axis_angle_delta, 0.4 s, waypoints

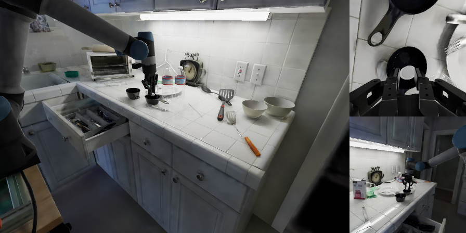R 644 -33 288, 6 -2 -100, 95 32 5, 25. Camera 67 -769 620, 64 61 -47, 70 -72 2

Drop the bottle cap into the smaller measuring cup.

position: 0.1 -0.1 -1.7; rotation: -0.17 -0.37 -0.91 0.2; gripper: 0.0
